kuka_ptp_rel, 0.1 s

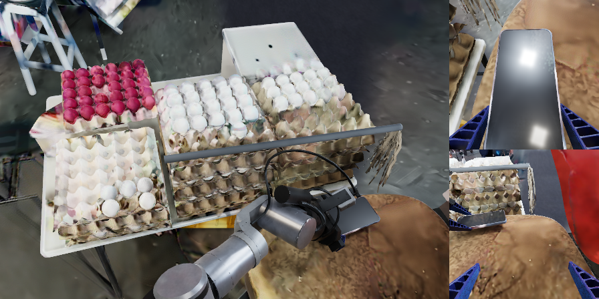R joints 42 -55 -7 -133 -23 2 -65, 334 -318 272, 92 26 -29, 26 -97 -3, 103. L joints -59 23 -51 -57 77 34 122, 536 -64 148, 40 -66 -64, -86 -52 0, 82. Camera 126 224 953, 60 2 -80, 12 -99 6

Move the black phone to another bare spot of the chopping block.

L: PTP_REL {A1 0.67, A2 1.03, A3 -0.17, A4 -1.78, A5 0.06, A6 0.34, A7 0.00}
L: GRIP(40.8)
